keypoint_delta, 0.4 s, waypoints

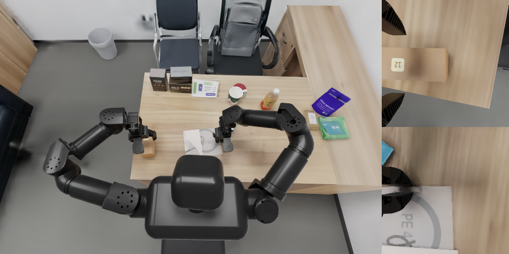R 176 1095 382, 0 100 0, -99 0 -11, 9. L -258 1011 351, 0 100 0, -99 0 -13, 94. Camera 1112, 0 92 39, 100 0 0

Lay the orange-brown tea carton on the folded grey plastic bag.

R495475499491499499508499501 L500517501495500500504500500
